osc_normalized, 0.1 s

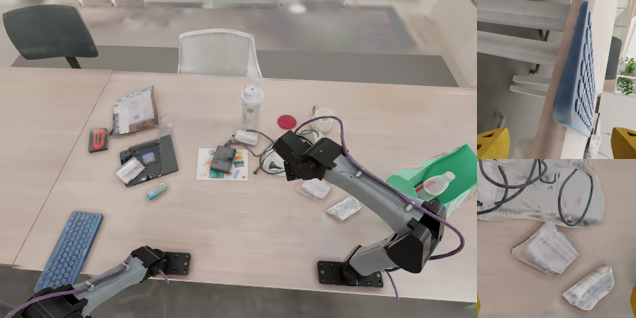R 273 -160 223, 52 -27 -81, 7 -93 36, 89. L -137 560 18, 69 63 -35, 25 24 94, 59. Camera -139 36 912, 53 3 -85, 6 -100 0

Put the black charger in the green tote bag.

[0.010, 0.055, -0.025, 0.018, -0.025, -0.015, -0.92, 0.000, 0.000, 0.000, 0.000, 0.000, 0.000, -0.30]
